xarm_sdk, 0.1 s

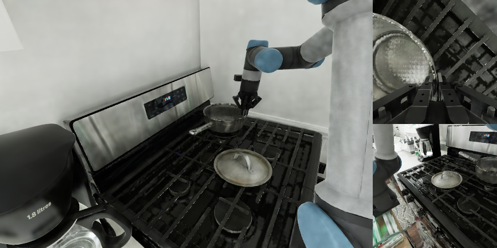R 473 -390 120, 7 6 -100, -74 -67 -9, 5. Camera 218 364 485, 55 -69 -47, -80 -59 -6
arm.set_servo_cartesian([472.5, -389.9, 120.5, -174.7, 0.0, -47.8])
arm.set_gripper_position(50)

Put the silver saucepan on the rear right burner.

arm.set_servo_cartesian([471.8, -388.9, 116.8, -174.7, 0.3, -47.8])
arm.set_gripper_position(1)
